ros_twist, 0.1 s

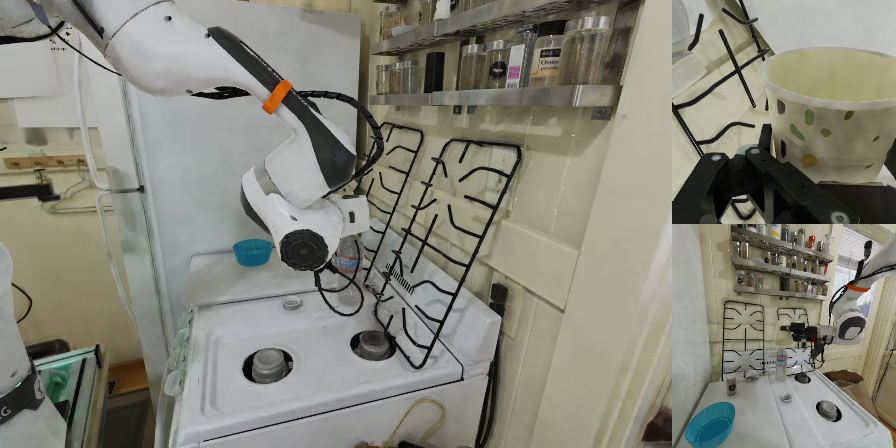R 612 143 307, 56 83 -1, -65 45 61, 74. Camera 256 -550 508, 44 83 -34, 89 -46 2

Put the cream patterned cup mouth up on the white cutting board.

twist: {linear: {x: -0.136, y: 0.058, z: -0.010}, angular: {x: 0.77, y: 1.52, z: 0.46}}
gripper: {position: 0.074}
